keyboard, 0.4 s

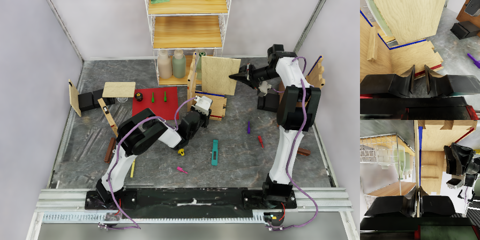R 205 794 669, -77 61 19, -21 4 -98, 6. L 99 919 574, 52 19 83, 85 -2 -52, 26. Camera 955, -2 87 50, 100 3 0

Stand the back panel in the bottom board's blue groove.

R> x6
